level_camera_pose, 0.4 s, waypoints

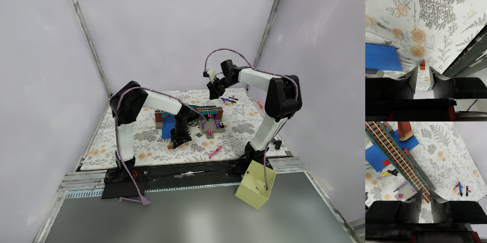R 172 518 770, -54 70 47, 52 -16 84, 20. L -43 672 532, 0 100 0, 23 0 -97, 35. Camera 707, 0 69 73, 100 0 0
R543630442446570547552484584020 L489668383500600500523500403035

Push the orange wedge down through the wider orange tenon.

R543630442446570547552484584021 L489671383499600500523500403035
